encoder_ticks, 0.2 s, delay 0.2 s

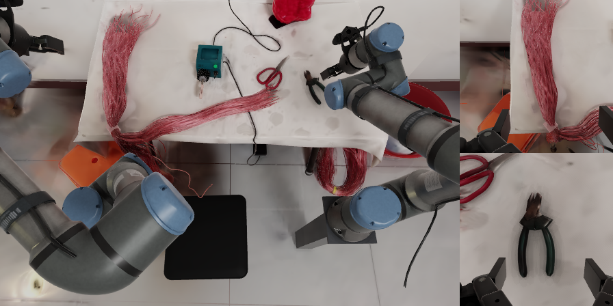R joints -71 -87 -129 -33 92 -5, 494 -376 144, 33 14 -94, 40 -92 0, 78. L joints -44 -53 -110 -85 70 40, 372 475 419, 48 1 -87, 2 -100 0, 87. Camera -165 -18 1038, 37 1 -93, 0 -100 -2
1235,1063,575,1670,3091,1986,78,1543,1441,792,1082,2846,2504,87

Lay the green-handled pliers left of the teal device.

1239,946,554,1799,3101,1970,79,1543,1441,792,1082,2846,2504,88
